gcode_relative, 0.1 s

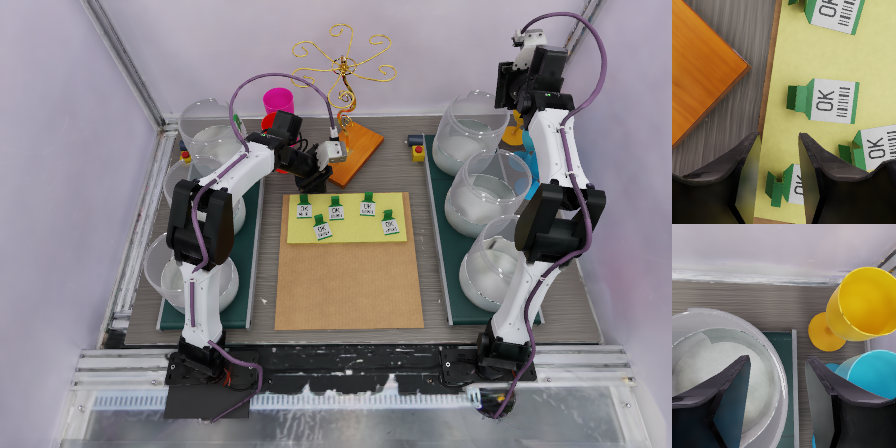R 585 -393 247, 88 -4 -47, 0 -100 9, 42. L 439 58 91, 16 -69 -71, -98 -16 -6, 27. Camera -169 8 955, 49 2 -87, -1 -100 -2

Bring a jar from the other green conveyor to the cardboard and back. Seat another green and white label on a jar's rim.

T1 G91 G1 X0.0 Y0.0 Z0.0 A0.0 B0.0 C0.0 S40.8
T2 G91 G1 X-1.4 Y-4.2 Z-0.7 A0.6 B-0.4 C-0.2 S26.5
